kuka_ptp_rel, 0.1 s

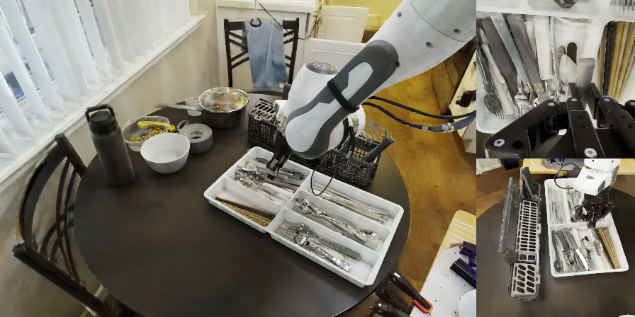R joints -12 17 10 -136 10 167 -20, 570 -18 120, 25 7 -97, -16 99 3, 14. Camera 201 548 742, 51 -57 -64, -76 -65 -1

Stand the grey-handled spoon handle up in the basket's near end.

PTP_REL {A1 0.97, A2 -1.23, A3 -0.64, A4 2.66, A5 -6.31, A6 -7.86, A7 -0.08}
GRIP(0.0)
